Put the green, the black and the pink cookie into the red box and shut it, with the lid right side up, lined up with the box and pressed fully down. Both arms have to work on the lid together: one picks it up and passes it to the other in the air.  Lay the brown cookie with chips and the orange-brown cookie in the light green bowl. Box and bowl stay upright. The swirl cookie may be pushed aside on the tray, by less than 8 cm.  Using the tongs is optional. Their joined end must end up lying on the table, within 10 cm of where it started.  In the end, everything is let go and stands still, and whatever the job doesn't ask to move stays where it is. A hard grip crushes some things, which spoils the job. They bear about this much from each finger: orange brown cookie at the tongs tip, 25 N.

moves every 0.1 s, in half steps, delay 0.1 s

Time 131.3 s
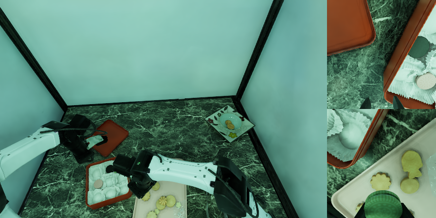C548 R477681305491600500563506577038 L408681343506600507569501427030

R449498512512478505490 L484498557505496490500
R447500512512478507490 L484500553503496492500
R443502514512476507490 L486498555503496490500
R426498518515474513490 L482494577505492490500
R416508522517472515490 L476504580505492490500
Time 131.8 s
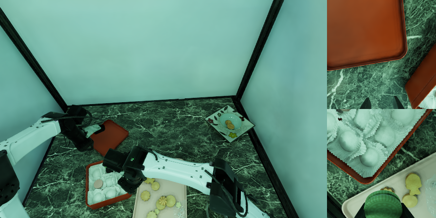C548 R466675308482598504553506585038 L403680357509599512574502433030

R414520520517470517490 L470510576503492490500
R410530521517470519490 L472514572501492490500
R410540521517472519490 L476520572501494490500
R408540521516472521490 L479524571501494490500
R408536519514474523490 L479528565499496492500
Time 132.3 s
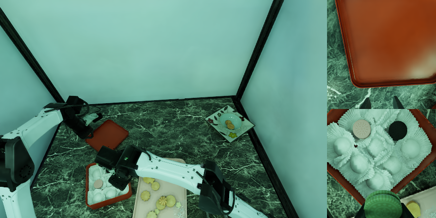C548 R454676311472596509540503592038 L396683375511598517580501440030

R425530514513480519490 L487520541499498492500
R439524511509484517490 L489516533498500494500
R449520508507488515490 L492512525498500494500
R453518506505488514490 L493510534500500494500
R455520507505490512490 L494512528498500494500
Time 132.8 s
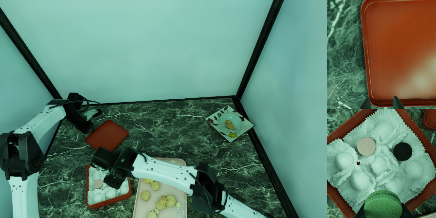C548 R447679314465593511532501595038 L392687385513597519582501443030

R460522505505492510490 L495514518496500494500
R463522505503492510490 L497512510496500494500
R468522504503494508490 L500504504496502494500
R470520504503494508490 L500504504
R472522504502494506490 L500502506498502496500
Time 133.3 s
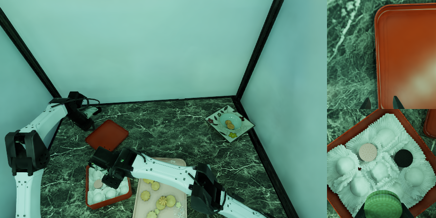C548 R445679314463592512530500595038 L390690390514597520583500444030

R474522504502494506490 L499506508
R474522502502496506490 L500508506496500496500
R482522501 L500506504
R488512501 L500504498
R492504499 L503502492
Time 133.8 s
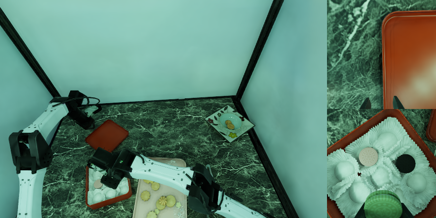C548 R442681315461591512529500596038 L389691393514597520583500445030

R496500500 L503500492
L504500494
L502498496
hold
hold
